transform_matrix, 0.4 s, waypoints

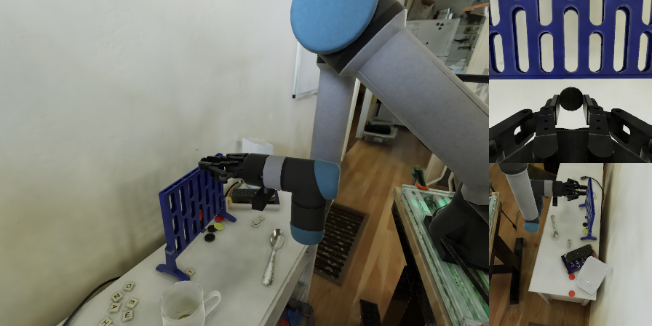R 594 75 274, 99 -6 -8, 7 100 0, 29. Camera 323 548 525, 32 -85 -42, -93 -36 1
matrix: -0.077 0.065 0.995 0.594 0.006 0.998 -0.065 0.075 -0.997 0.001 -0.078 0.274; gripper: 0.029

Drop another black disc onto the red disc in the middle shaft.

matrix: -0.040 0.065 0.997 0.606 0.004 0.998 -0.065 0.074 -0.999 0.001 -0.040 0.274; gripper: 0.000
